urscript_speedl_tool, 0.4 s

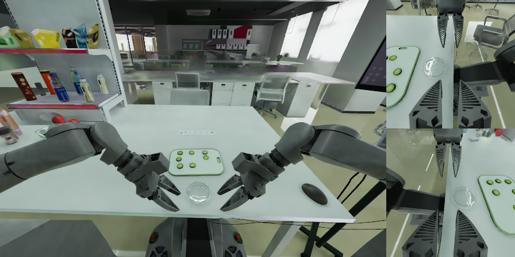R 114 491 319, -58 82 0, 0 0 100, 54. L -59 490 316, 57 82 1, 1 0 -100, 53. Base. Camera 557, 0 50 86, 100 -1 0

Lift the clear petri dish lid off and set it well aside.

speedl(in_tool([0.000, 0.000, 0.000, 0.00, 0.00, 0.00]), a=5) # right
rq_move(142) # right
speedl(in_tool([0.000, 0.000, 0.000, 0.00, 0.00, 0.00]), a=5) # left
rq_move(140) # left
set_base([0.050, 0.000, 0.000])
